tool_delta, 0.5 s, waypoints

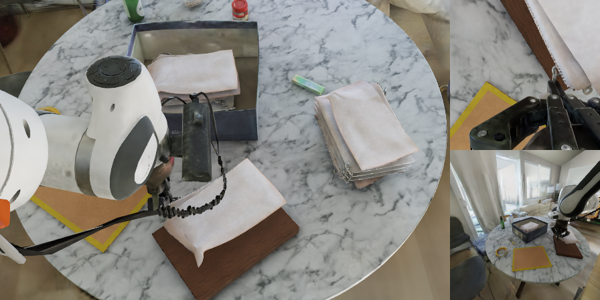R -176 755 400, 0 100 0, 4 0 -100, 1. Camera 869, -7 83 55, 100 9 0

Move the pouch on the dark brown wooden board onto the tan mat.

R405394469500500566499
